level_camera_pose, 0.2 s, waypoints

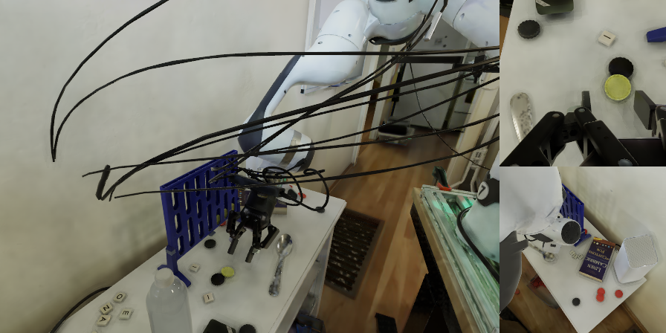R -17 460 486, -37 71 -60, -85 0 53, 49. Camera 503, 1 42 91, 100 -1 0
R496615371463571440415500553049

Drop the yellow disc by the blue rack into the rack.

R491616370455564438419500559049
